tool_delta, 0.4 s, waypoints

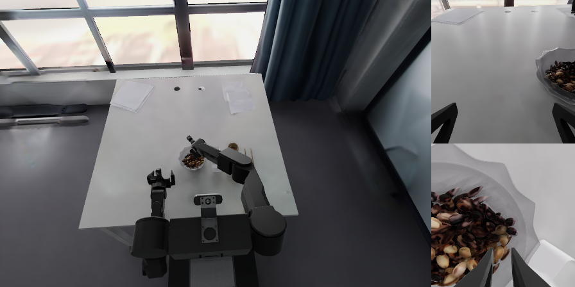R -97 1257 757, -2 96 27, 74 -16 65, 19. L -299 1195 592, -6 34 94, 100 3 5, 99. Camera 1321, 0 83 55, 100 0 0

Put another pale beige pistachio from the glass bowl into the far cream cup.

R497501531499500500501 L500500500500500500500
